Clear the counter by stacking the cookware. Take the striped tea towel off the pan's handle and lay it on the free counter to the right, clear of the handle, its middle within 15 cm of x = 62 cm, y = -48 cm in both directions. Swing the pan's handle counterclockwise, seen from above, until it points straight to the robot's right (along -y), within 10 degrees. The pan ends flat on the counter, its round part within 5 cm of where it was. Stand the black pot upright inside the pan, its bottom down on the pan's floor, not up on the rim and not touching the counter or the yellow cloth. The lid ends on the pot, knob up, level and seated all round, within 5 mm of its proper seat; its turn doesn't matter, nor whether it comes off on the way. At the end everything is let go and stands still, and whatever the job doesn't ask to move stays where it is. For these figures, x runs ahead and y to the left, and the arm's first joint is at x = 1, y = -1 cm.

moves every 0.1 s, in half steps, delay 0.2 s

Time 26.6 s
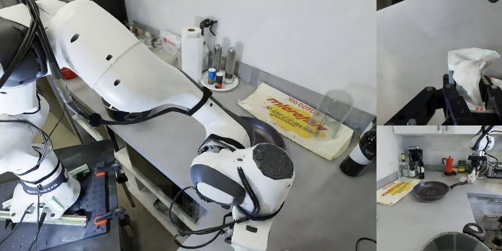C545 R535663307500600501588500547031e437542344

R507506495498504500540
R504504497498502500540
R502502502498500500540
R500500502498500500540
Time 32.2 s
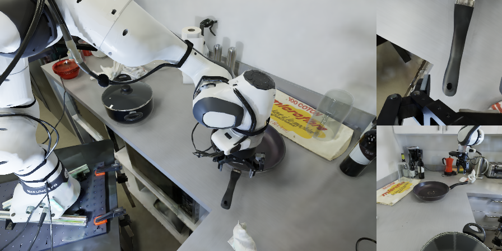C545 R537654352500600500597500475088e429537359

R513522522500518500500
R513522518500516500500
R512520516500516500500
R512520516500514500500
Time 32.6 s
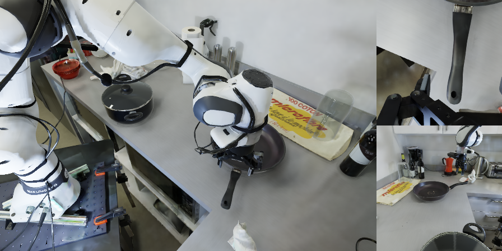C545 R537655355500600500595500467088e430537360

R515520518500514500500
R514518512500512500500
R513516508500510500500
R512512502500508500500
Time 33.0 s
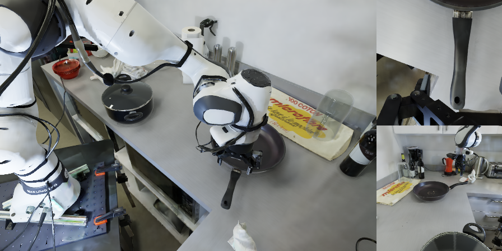C545 R537657358500600500593500463088e430538361

R512510500500506500500
R514510500500506500500
R514510500500506500500
R512510500
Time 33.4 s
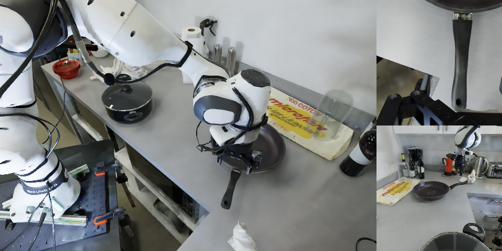C545 R537657358500600500593500462088e431538361

R512506500
R512502500
R508500501
R504498499
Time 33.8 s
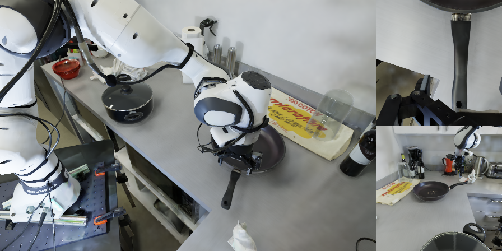C545 R538658358500600500592500460088e432539362

hold
hold
R496498501
R496498501
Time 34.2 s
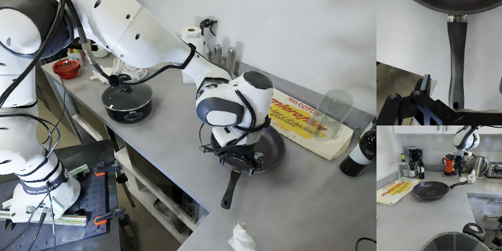C545 R539659358500600500591500460088e433539362

R496498501
R496498501
R496498501
R496498501
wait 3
R500528500
R500556500
R502558500
R504572497500498498488
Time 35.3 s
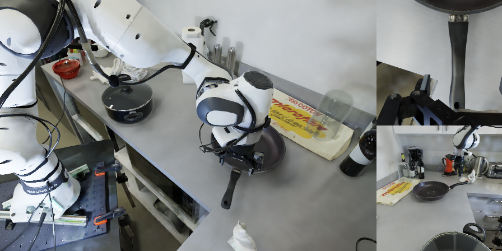C545 R539659358499600500591501459088e433540362

R506570499500498498488
R508566501501496496490
R508556501501496496500
R508546501501494496492
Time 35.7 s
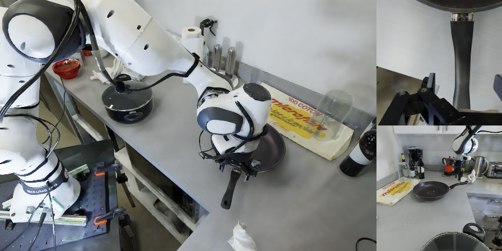C545 R539668358498600499591502458077e437543364

R506540499501494496492
R508534499501494496494
R508528499501496496500
R508528499503496495500
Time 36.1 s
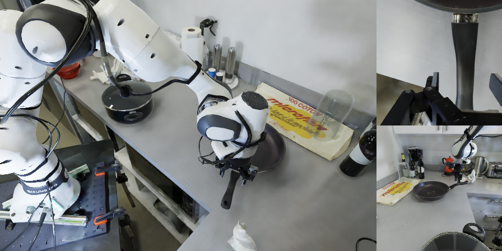C545 R538674358497600499591502458068e439545365

R508526499503496495500
R508522499503496495500
R508522499501494496494
R508522499501494496494
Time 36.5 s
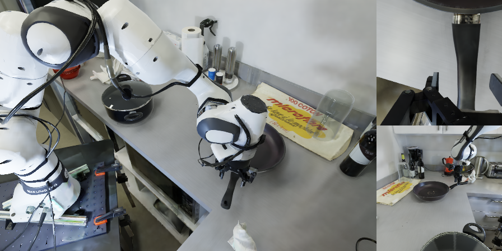C545 R538676358497600499591502458068e440546365

R508520499501494496495
R510516499503496495500
R510514497503496495500
R510510497503496494500
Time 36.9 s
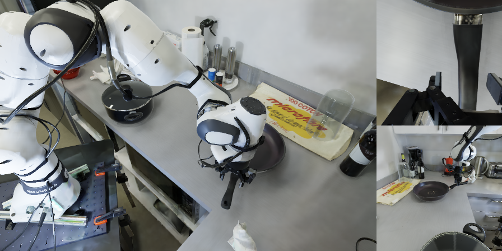C545 R538678359497600499591502458062e441547365

R510510497501494494500
R508510499501494496500
R504510497502496498460
R500508498502498498460
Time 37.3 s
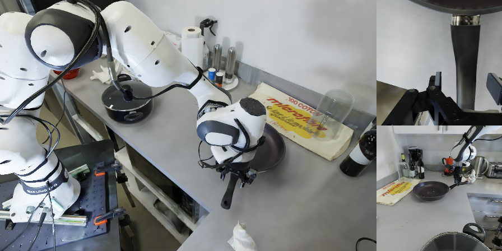C545 R539678359499600499591501458062e441547365

R500504498502498498460
R498500500500500500460
R496498503500500500460
R496498503500500500468
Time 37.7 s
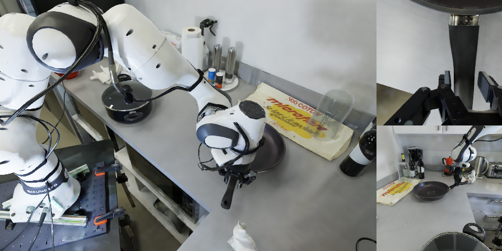C545 R540680358500600500592500460036e442548364

R496498503500500500474
R496498503500500500474
R496498503500500500474
R496498503
R496498503
R496498503
R496498503
R496498503
R496498503
R498498502
hold
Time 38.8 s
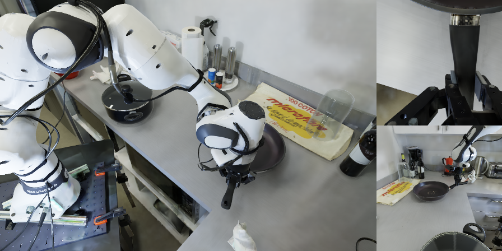C545 R540680358500600500592500460026e442548364

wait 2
R523494491500488500490
R548490479500474500490
R575490472500462500490
R596492465500454502490
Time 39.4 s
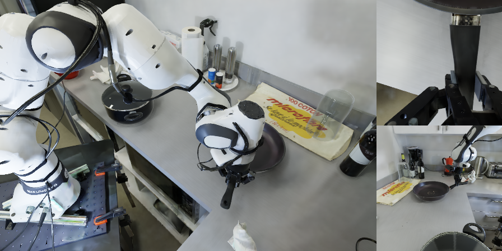C545 R540680358500600500592500462026e442548364

R608498465498450502490
R614502466498450502490
R617506470496448503490
R618506474496448503490
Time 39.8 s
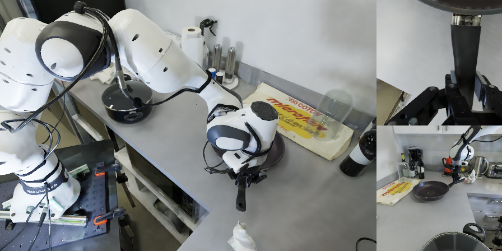C545 R549678356501600501598499481026e446552362

R614506480496448503490
R605506484497454505490
R591506484497460505490
R578506483496466503490
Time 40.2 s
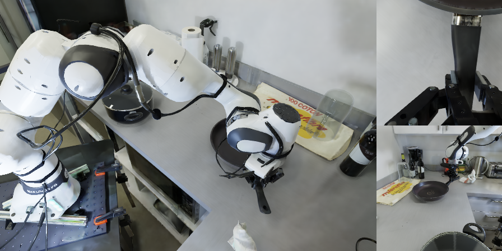C545 R563678355501600502600499504026e454562360

R568506483496472503490
R558504482494476503490
R550502481494478503490
R537502479494484503490
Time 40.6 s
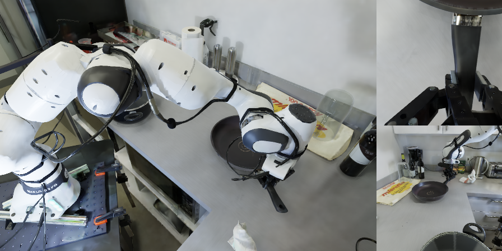C545 R571679356501600502598499518026e458570359

R533502479496486503490
R531502478496486503490
R529502478496486503490
R527502478496486503490
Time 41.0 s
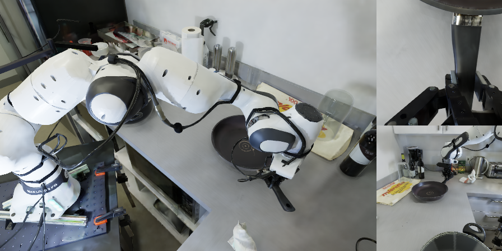C545 R576679357501600502597499525026e461576359

R527500478494486503490
R523500477494488503490
R519500475494490503490
R515500474496492503490
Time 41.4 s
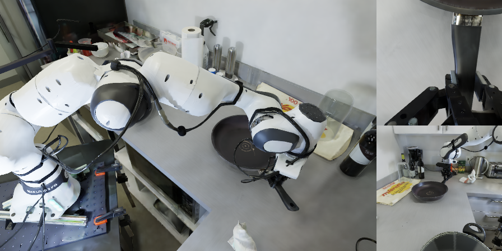C545 R578680358501600502596499529026e462579358

R510500472496494503490
R508500473496494503536
R508498473494494503536
R509498475496496503536
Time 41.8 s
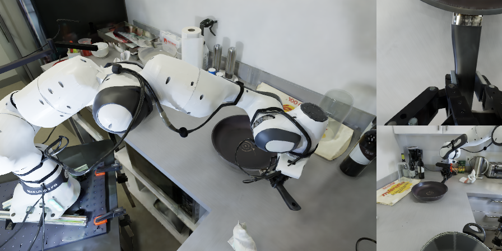C545 R579680358501600502595499531026e463581358

R512500486498500500528
R512502498500502498519
R511502505500502498511
R505502509
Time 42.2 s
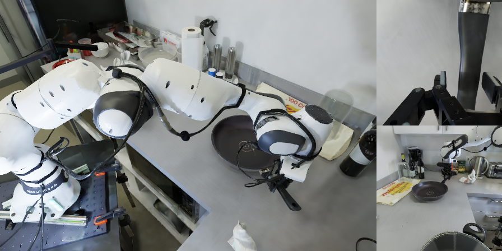C545 R579679354499600500594501533055e463583356

R503500508
hold
hold
hold
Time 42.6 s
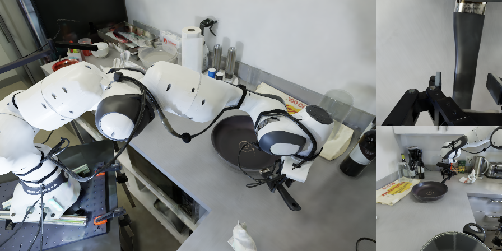C545 R581680355500600500594500533062e464584356

hold
hold
hold
hold
R497498496
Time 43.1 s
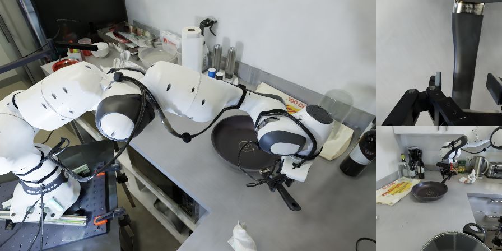C545 R581680355500600500595500532062e464584356

R497498496
R497498496
R497498496
R496498499
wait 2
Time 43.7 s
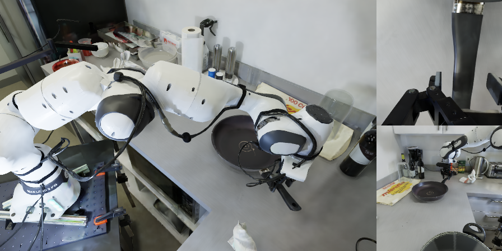C545 R581680355500600500595500532062e464584356

hold
hold
hold
hold
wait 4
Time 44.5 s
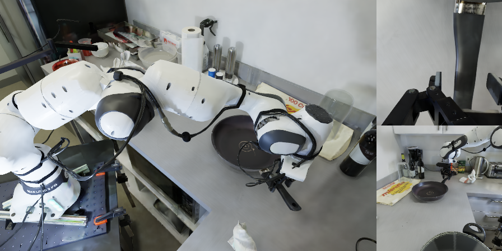C545 R580680355499600500595501532062e464584357

hold
hold
hold
R504464499
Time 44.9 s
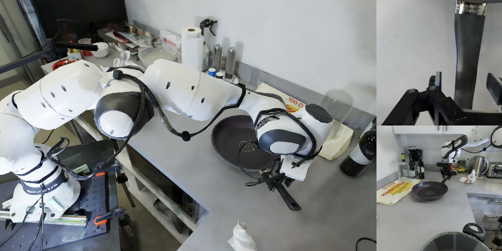C545 R580679355499600500595501532062e464583357

R504426499
R478398519
R451384537502500502500
R424406553
R407432559503500506500
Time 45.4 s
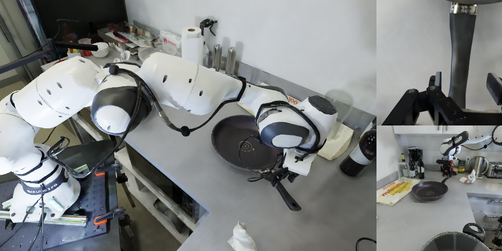C545 R581671356501600500595499532062e462578357

R401456558503502506500
R425478539
R428482534
R428482536502502500500
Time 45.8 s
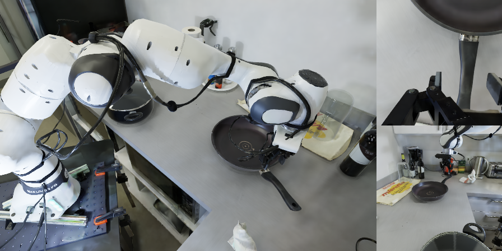C545 R570659365499600502594501533062e454563361

R425476543
R440478536504502497500
R439472541504502497506
R437470543504502497506
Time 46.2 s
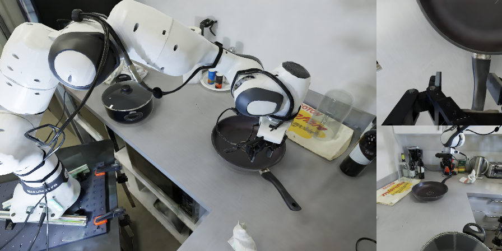C545 R560657371497600503595502532062e448554362

R430468550
R447474542
R443474544504502497500
R442472546
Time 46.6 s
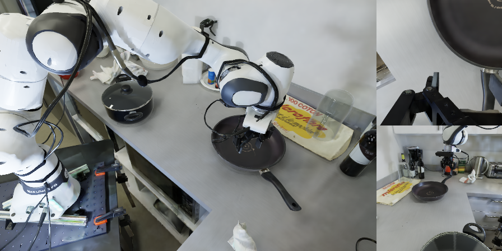C545 R551653378497600504595502532068e440546364

R436470551504502497500
R451474543
R450472545504502497500
R446470546
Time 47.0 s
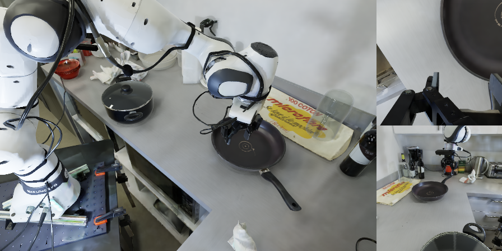C545 R541650384496600505595502532068e433540364

R439468553504502497500
R453472543
R452470545
R450468547503502495500
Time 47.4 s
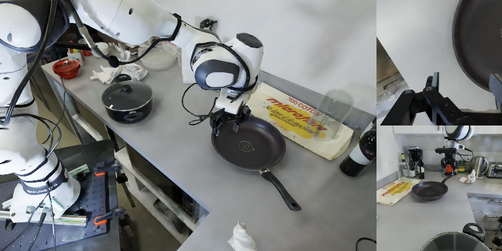C545 R533647390495600507595502532068e427536364

R443466552504502497500
R457472542
R454470545503502495505
R450468547503502495506
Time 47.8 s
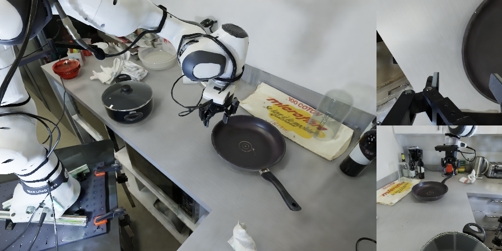C545 R523643398495600508595502532068e419532363

R443466554506502497505
R458470546
R456468548506502497500
R452468551506504497500
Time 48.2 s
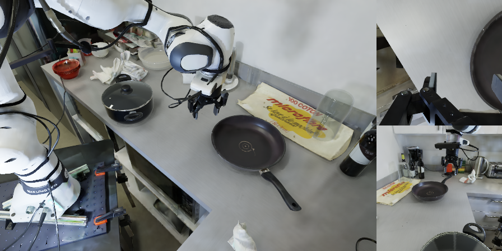C545 R514639404494599509595502532073e412529362

R443466558506504497500
R456470550506504497500
R453466553506502497500
R449464555508504499500
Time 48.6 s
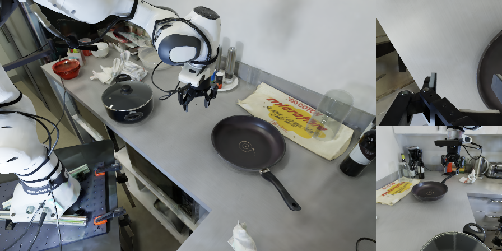C545 R506636410495599510595502532073e406526361

R442462562508504499500
R454468551506504499500
R453466553506502499505
R447464556506504501505
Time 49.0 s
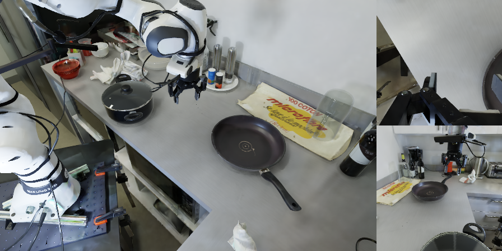C545 R497632417495599511595501532073e400525359

R440462563508504501500
R452466551506504501500
R449464551506502501500
R445462554506502503500
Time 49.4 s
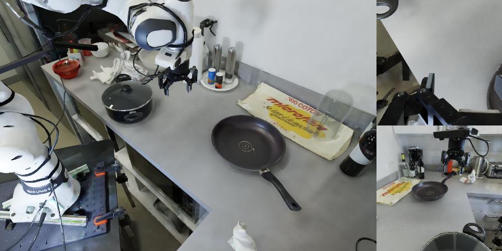C545 R489629424496599513595500531078e394524357

R436460563506502503500
R451466553506504503500
R447464554506504503500
R443462556506504503500
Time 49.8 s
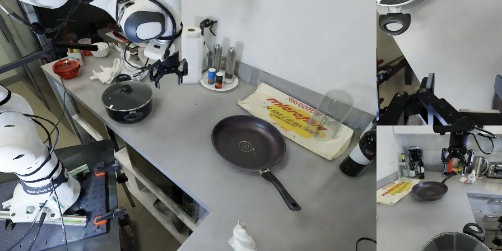C545 R480625431495599514595500532078e389523356

R436460563506502503500
R451464553506502501500
R447464554506502501500
R443462556506504503500
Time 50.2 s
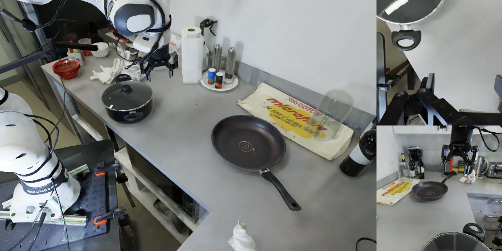C545 R471622438495599516595500531078e385523354

R434460564506504503500
R449464553505502503500
R447462556505502503505
R443462558507502505505
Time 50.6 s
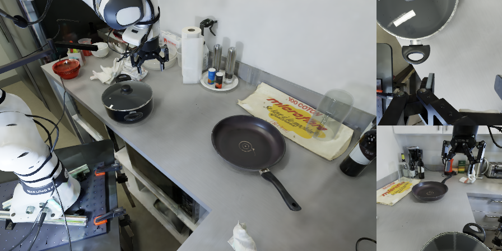C545 R462618444495598517595499531078e381523353

R434458566507504505505
R449464555506502503500
R445460558505502503500
R442458562507502505500
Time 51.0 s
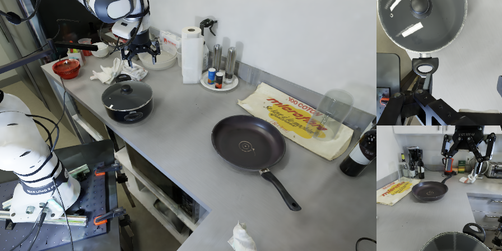C545 R453615451495598519595499531084e378524351

R435454569507502505500
R450460561505502505500
R446456564505502505500
R443454568505502505500
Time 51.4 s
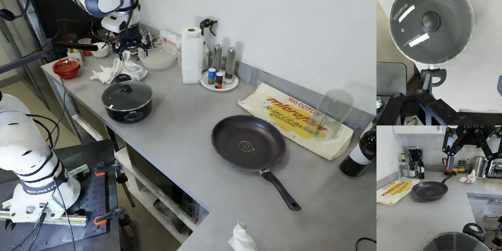C545 R445612457495598520595499530084e376524351

R437452573507502505500
R446456564507502505500
R452458559505502507500
R459462554505502507500
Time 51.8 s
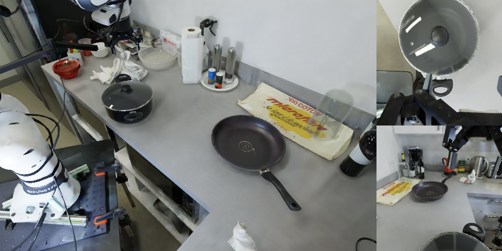C545 R436609463495598521595498530084e374524350

R465464551505502507500
R467466551505500505500
R470468546505500505500
R476470544503500506500
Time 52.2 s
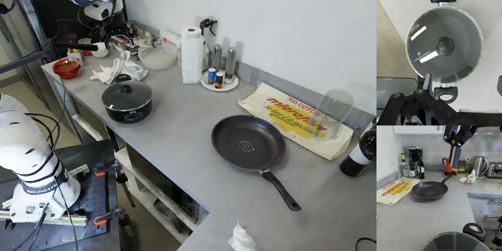C545 R431606467495597522596498529084e373524350

R477470541503502508500
R479472541503502508500
R479472541503500508500
R479474541503500508500
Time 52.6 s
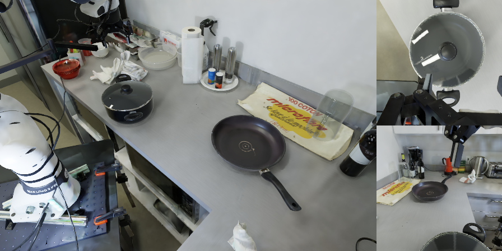C545 R427605470495597523596498529084e373524350

R483476539503500508500
R487478536503500508500
R490480534503500508500
R492480531503500508500
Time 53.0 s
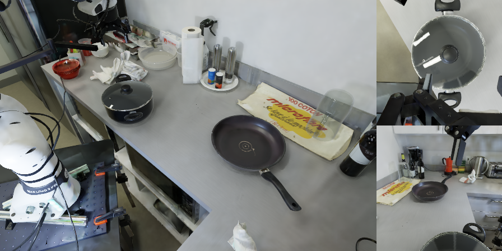C545 R425604471495597523596498529084e373524351

R496482529503500506500
R501486522
R502492514
R503496506
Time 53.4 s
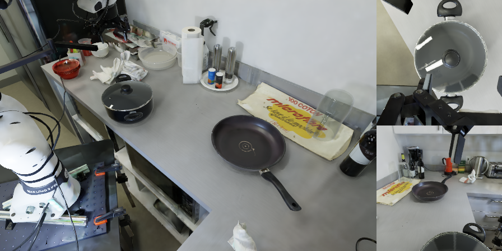C545 R424602474493597524596500529084e374524352

hold
R502500498
R501500496
R501500496
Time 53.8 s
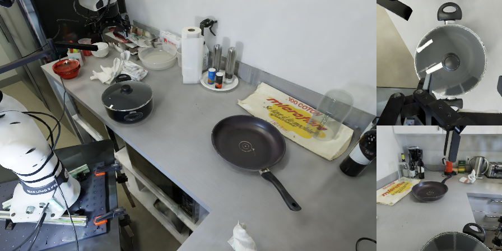C545 R424601476492597525596501529084e375524353

R501500496
R501500496
R501500496
R499500496
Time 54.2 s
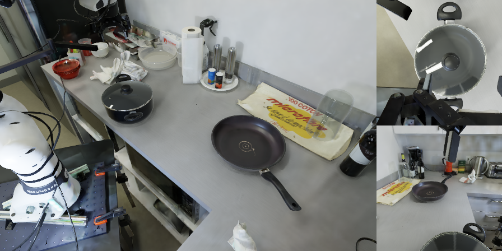C545 R424601476492597525596501529084e375524353

R499500496
R499500496
R499500496
R499500496
R499502496
R499502496
R499502496
hold
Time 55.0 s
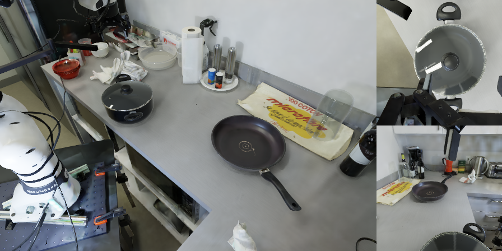C545 R424601476492597525596500529084e375524353

hold
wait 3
R502528502495486497500
R502554502493470495500
R502578502489456491500
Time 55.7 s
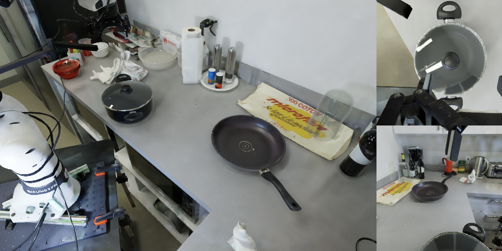C545 R424601475492597524596500529084e375524353

R507592507486450488500
R510598513488446486500
R510598517488446487500
R508598517488444487500
